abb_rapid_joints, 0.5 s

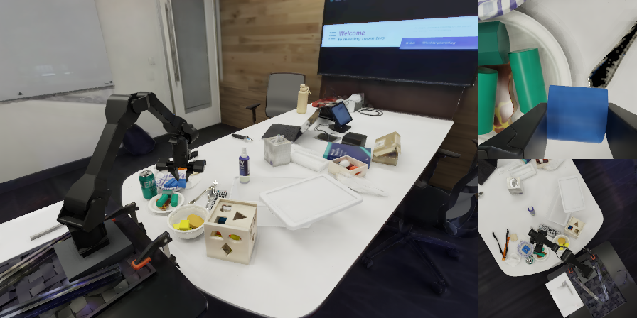R joints 24 135 90 -42 -6 -18, 390 197 118, 1 12 -99, 68 -73 -8, 28. Camera -58 -579 638, 64 63 -45, 69 -72 -2
MoveAbsJ [24.3,135.0,90.5,-41.9,-6.2,-18.0], vmax, fine, tool0;
g_MoveTo 27.6;

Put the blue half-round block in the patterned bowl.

MoveAbsJ [32.0,148.5,111.6,-46.3,-10.9,8.3], vmax, fine, tool0;
g_MoveTo 22.0;
